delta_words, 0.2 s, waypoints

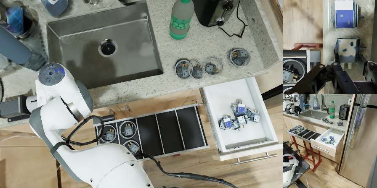R -331 826 192, -18 98 0, -20 -4 98, 36. Camera 850, -6 97 26, 100 6 0

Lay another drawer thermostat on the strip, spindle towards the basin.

R left 2 up 5 away 1 tipleft 1 close 36
